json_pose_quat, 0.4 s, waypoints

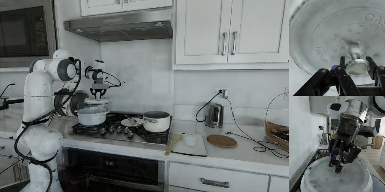R 428 527 248, 4 42 -91, -98 18 4, 37. Camera 52 -815 476, 54 83 -16, 84 -55 -1
{"arm": {"position": [0.428, 0.527, 0.248], "rotation": [0.153, -0.622, 0.753, 0.151], "gripper": 0.037}}

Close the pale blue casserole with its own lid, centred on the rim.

{"arm": {"position": [0.356, 0.478, 0.226], "rotation": [0.154, -0.668, 0.712, 0.147], "gripper": 0.020}}
